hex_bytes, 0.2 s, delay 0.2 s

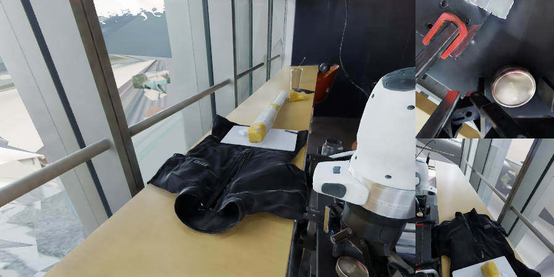R 231 396 235, 0 100 0, 24 0 -97, 64. Camera 408, -4 42 91, 100 9 0

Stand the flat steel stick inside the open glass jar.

7F87FA66F80080080046A
